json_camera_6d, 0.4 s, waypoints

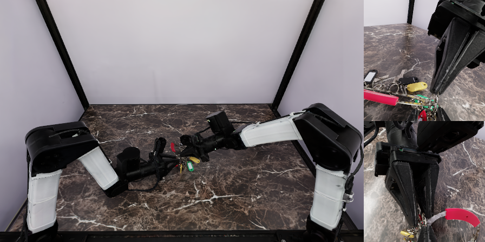R 5 130 707, -88 39 27, -17 -80 58, 2. L -28 155 716, 88 -17 45, 48 37 -79, 19. Camera 656, 0 -76 -65
{"right": {"position": [0.005, 0.130, 0.707], "rotation": [-0.442, -0.464, -0.767, -0.172, -0.796, 0.581], "gripper": 0.002}, "left": {"position": [-0.028, 0.155, 0.716], "rotation": [0.032, -0.913, -0.408, 0.483, 0.371, -0.793], "gripper": 0.019}}

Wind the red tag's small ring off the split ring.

{"right": {"position": [0.009, 0.134, 0.706], "rotation": [-0.435, -0.454, -0.777, -0.227, -0.780, 0.583], "gripper": 0.000}, "left": {"position": [-0.029, 0.157, 0.713], "rotation": [0.046, -0.918, -0.395, 0.468, 0.369, -0.803], "gripper": 0.018}}
